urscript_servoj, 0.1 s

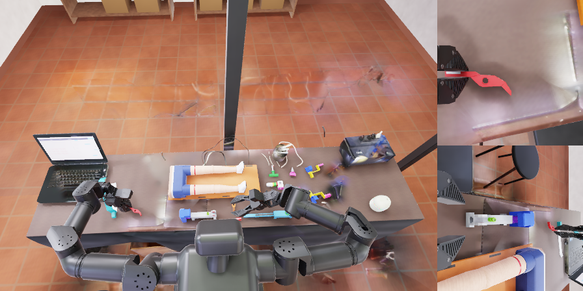R joints -57 -86 76 -138 -51 19 38, 295 -93 136, 0 76 -65, 100 0 0, 46. L joints -122 84 -143 -84 10 -15 -69, 354 489 33, -4 -17 -98, -98 18 1, 8. Camera -82 -1 1339, 53 -2 -84, -4 -100 0
servoj([-0.9953, -1.5053, 1.3240, -2.4076, -0.8834, 0.3271, 0.6557]) # right
rq_move(145) # right
servoj([-2.1361, 1.4734, -2.4889, -1.4732, 0.1825, -0.2535, -1.2028]) # left
rq_move(236) # left

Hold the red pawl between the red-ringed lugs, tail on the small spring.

rq_move(143) # right
servoj([-2.1389, 1.4710, -2.4865, -1.4717, 0.1849, -0.2525, -1.2051]) # left
rq_move(255) # left
